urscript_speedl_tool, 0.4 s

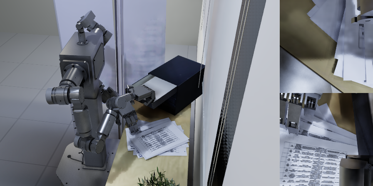R 5 1121 1541, -9 97 24, -98 -4 -20, 79, tips -59 -50 146, -83 -140 146, -60 -161 143, -6 -90 64. L -91 1340 1562, -11 99 -3, 83 8 -55, 94, tips -60 63 141, -80 167 130, -59 194 128, -11 105 32. Camera 1374, 0 56 83, 100 0 0

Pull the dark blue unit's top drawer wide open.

speedl(in_tool([0.035, 0.045, -0.006, -0.02, 0.00, 0.00]), a=5) # right
rq_move(94) # right
set_thumb([0.000, 0.000, 0.000]) # right
set_index([0.000, 0.000, 0.000]) # right
set_middle([0.000, 0.000, 0.000]) # right
set_ring([0.000, 0.000, 0.000]) # right
speedl(in_tool([0.000, 0.000, 0.000, 0.00, 0.00, 0.00]), a=5) # left
rq_move(66) # left
set_thumb([0.000, 0.000, 0.000]) # left
set_index([0.000, 0.000, 0.000]) # left
set_middle([0.000, 0.000, 0.000]) # left
set_ring([0.000, 0.000, 0.000]) # left
